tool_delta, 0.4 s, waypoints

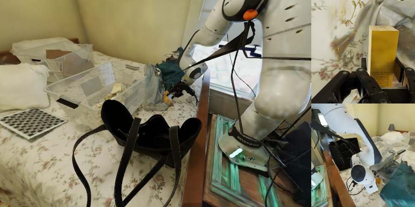R 150 533 770, -59 81 -2, -81 -59 -3, 45. Camera 603, 4 62 78, 100 -6 0

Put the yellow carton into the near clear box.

R500501500500500499455
